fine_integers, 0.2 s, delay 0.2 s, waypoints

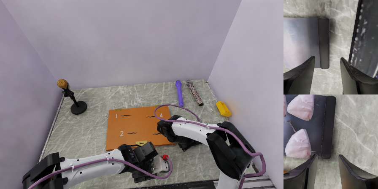R 262 -228 50, 20 -71 -68, -95 -30 5, 35. L 123 24 49, -1 -34 -94, -100 -9 4, 43. Camera -52 11 808, 67 0 -75, -3 -100 -3
26187,-22787,4984,20246,-14459,8481,3516,12326,2433,4935,21160,-19225,3353,4310

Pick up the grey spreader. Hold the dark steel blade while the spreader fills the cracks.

26417,-22476,2151,20246,-14822,8365,3434,12861,2214,2409,21220,-19207,3424,4278
